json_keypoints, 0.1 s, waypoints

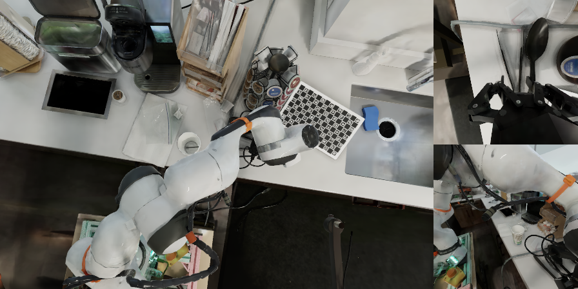R 479 -443 35, 3 27 -96, 98 -21 -2, 63. Camera 276 -288 1127, 17 2 -99, 13 -99 0
{"arm": {"points": [474.8, -475.8, 149.8, 438.5, -434.1, 35.6, 519.5, -451.5, 33.5]}}

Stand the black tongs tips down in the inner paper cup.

{"arm": {"points": [472.2, -461.9, 139.7, 437.3, -422.1, 24.3, 518.7, -439.3, 23.7]}}
